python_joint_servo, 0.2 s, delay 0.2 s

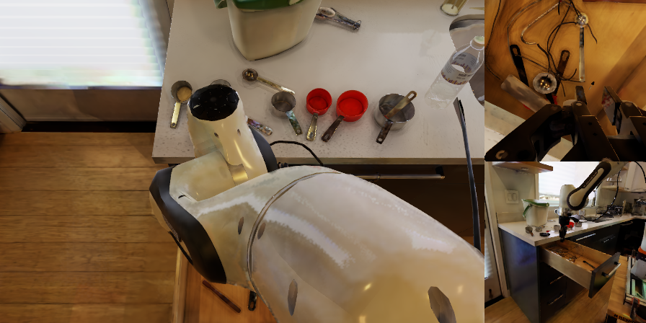R joints 5 6 3 -135 -1 144 -7, 513 73 -8, 4 -1 -100, -27 96 -2, 24. Camera 224 104 691, 44 -11 -89, -24 -97 0
arm.servo_j([0.084, 0.097, 0.060, -2.364, -0.022, 2.521, -0.128])
arm.gripper.move(0.024)

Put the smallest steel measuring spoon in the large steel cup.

arm.servo_j([0.079, 0.337, 0.060, -2.343, -0.024, 2.705, -0.202])
arm.gripper.move(0.025)
